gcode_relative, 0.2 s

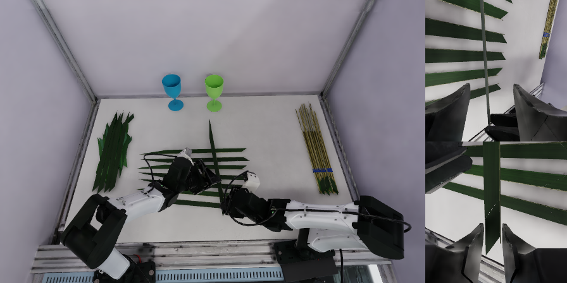R 177 -60 79, 66 39 -65, -5 -83 -55, 21. L 265 -23 97, 45 -68 -58, 1 -64 77, 51. Camera -132 26 985, 54 -7 -84, -14 -99 -1

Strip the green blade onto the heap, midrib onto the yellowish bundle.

T1 G91 G1 X0.7 Y0.9 Z1.5 A0.2 B0.1 C0.3 S16.6
T2 G91 G1 X0.1 Y0.3 Z0.4 A-0.2 B0.0 C-0.2 S43.4
